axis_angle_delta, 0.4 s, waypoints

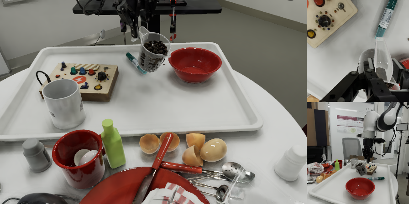R 501 -31 155, 2 5 -100, -74 68 1, 26. Camera 1119 11 426, -76 -1 -65, -1 100 0

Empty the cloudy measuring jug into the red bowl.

position: -1.5 2.2 2.9; rotation: -0.35 0.18 0.92 22.0; gripper: 0.0
